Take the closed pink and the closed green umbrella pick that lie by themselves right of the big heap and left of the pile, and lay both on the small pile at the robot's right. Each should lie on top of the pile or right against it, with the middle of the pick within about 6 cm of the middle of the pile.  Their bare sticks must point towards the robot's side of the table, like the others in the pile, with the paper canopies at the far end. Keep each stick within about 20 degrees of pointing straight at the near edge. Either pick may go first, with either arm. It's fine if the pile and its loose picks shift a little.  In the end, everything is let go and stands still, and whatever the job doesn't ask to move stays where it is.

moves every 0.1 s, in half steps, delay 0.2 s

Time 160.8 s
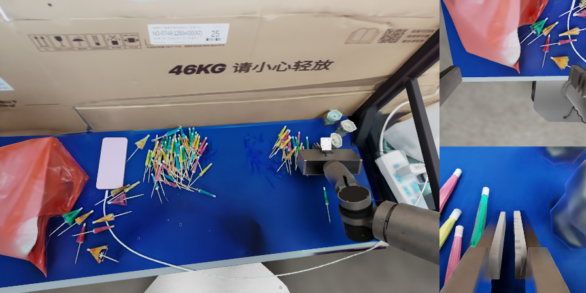C567 R590692335509571570599487500006e619600246 L402627269500600502599499510077e368584224

R496502500
R496502500
R496500502
R496500500
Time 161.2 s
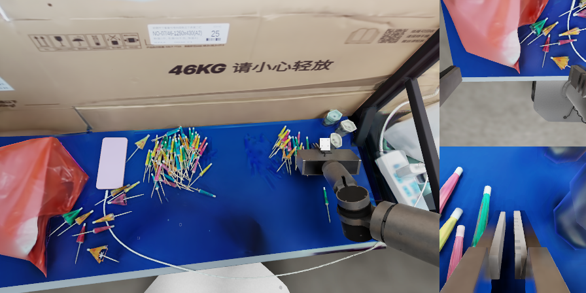C567 R589692335509571570599487499006e618600246 L402627269500600502599499510077e368584224

R494500500
hold
hold
R498500502
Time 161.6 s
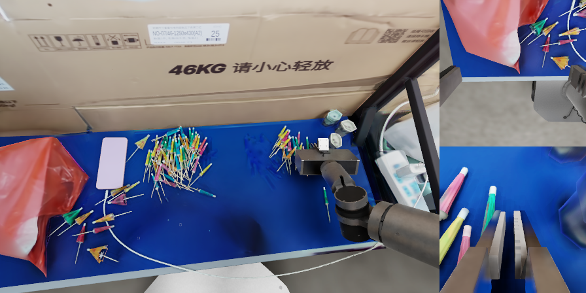C567 R588692335509571570599488499006e617600245 L402627269500600502599499510077e368584224

R496500502
R494500500
R496500500
R496500500
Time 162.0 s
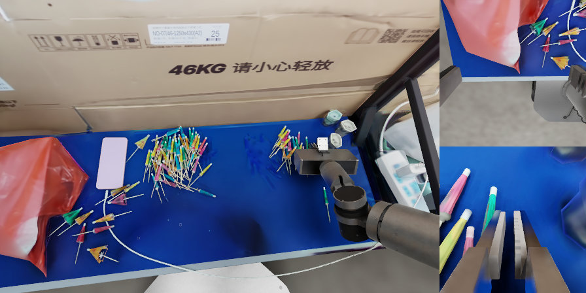C567 R588692335509571570599488499006e616600245 L402627269500600502599499510077e368584224

R496500502
R494500502
R494500500
hold
